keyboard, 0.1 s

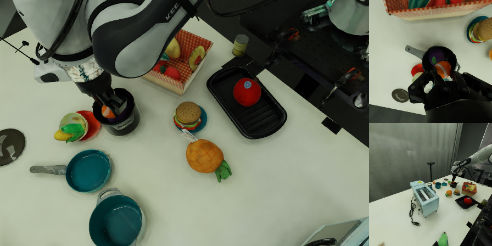R -190 546 321, 3 100 1, 83 -1 -56, 41. Camera 650, 0 89 45, 100 0 0

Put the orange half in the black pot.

> f2 x40
